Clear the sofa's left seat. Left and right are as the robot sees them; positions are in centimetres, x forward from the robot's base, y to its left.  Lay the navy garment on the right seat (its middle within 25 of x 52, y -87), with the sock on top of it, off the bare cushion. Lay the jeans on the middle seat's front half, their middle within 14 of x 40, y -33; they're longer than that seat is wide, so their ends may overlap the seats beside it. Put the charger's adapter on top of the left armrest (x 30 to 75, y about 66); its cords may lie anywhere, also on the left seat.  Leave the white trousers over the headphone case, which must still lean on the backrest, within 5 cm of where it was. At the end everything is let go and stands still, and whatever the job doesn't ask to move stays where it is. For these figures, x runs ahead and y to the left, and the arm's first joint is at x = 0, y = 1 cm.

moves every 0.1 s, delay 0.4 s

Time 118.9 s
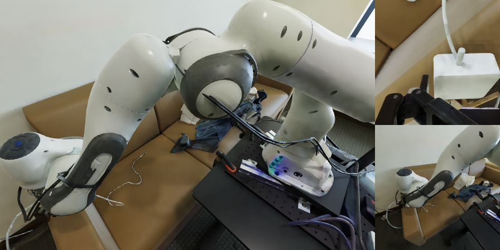C544 R386648303471596502503503400089e507531321

R507481499
R514464499
R521449500
R532438502
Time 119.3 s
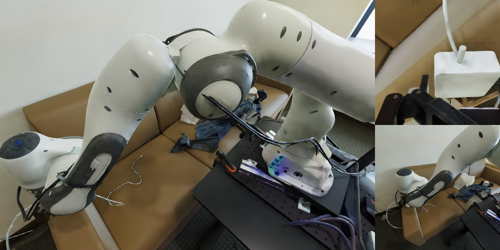C544 R386647304471596502503503400089e507530321

R540432504
R547433506
R551436507501500497500
R549448507501500497500
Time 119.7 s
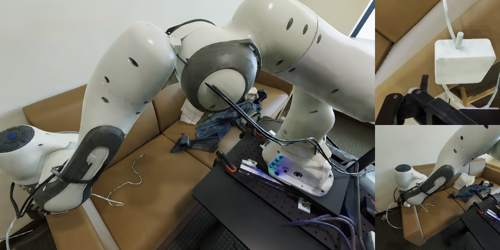C544 R385638304469595502503503400089e509523322

R546458507501500497500
R537475506
R529488504
R522496503
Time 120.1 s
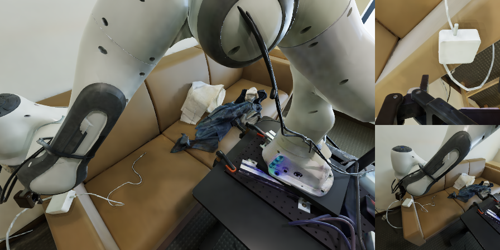C544 R393617305469595502502502400089e515504323

R518500502
R515499501
R512497501
R509495500
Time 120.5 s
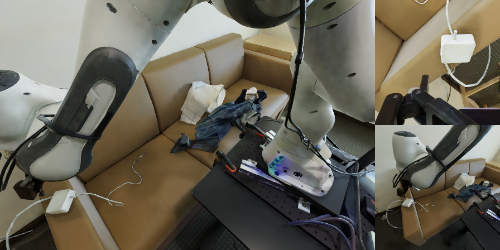C544 R397613306470595502502502400089e519497323

R505496500
R502498500
hold
R498502500
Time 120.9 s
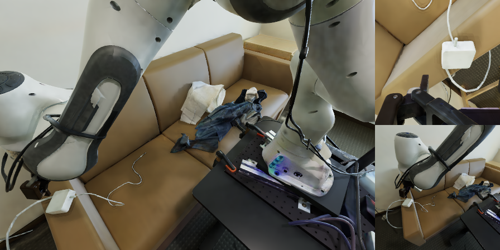C544 R401613306471596502503503400089e520495324

R498502500
R497502500
R497502500
R497502500
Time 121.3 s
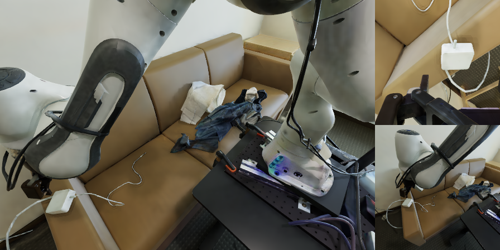C544 R402612306471596502503503400089e521494324

R497502500
R498502500
R498502500
R498502500
R498502500
R498502499
R498501499
R498500499
R498500500
R497499500
R498499500
hold
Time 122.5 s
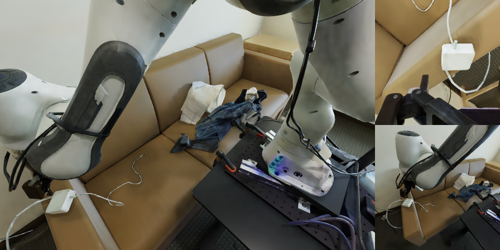C544 R402612306471596502503503400089e521494323

hold
hold
hold
hold
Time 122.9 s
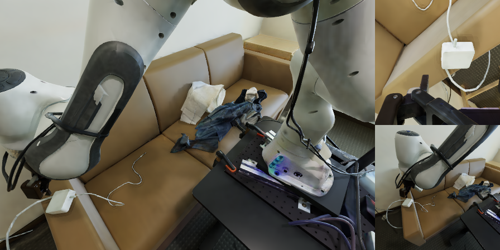C544 R401612306471596502503503400089e521494323

done
